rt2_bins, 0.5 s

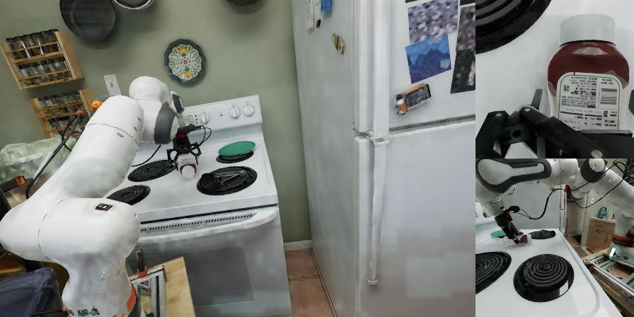R 627 -246 21, -39 2 -92, 9 100 -2, 87. Camera -451 -207 443, 90 -23 -37, -31 -94 -17

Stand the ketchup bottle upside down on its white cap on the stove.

0 128 128 128 128 128 128 0
